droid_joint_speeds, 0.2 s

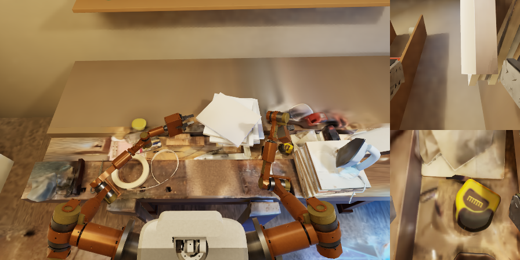R joints 139 -95 -61 -83 -51 108 60, 566 -540 165, 9 -60 -80, -100 -5 -8, 70. L joints 47 88 -55 -58 48 -28 10, 635 16 226, 37 -93 0, 1 0 -100, 60. Camera -88 -22 1299, 52 2 -85, 0 -100 -2

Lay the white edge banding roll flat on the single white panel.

[0.18, 0.08, 0.81, 0.44, 0.00, 0.08, 0.76, 0.17, 0.00, 0.00, 0.00, 0.00, 0.00, 0.00, 0.00, 0.28]
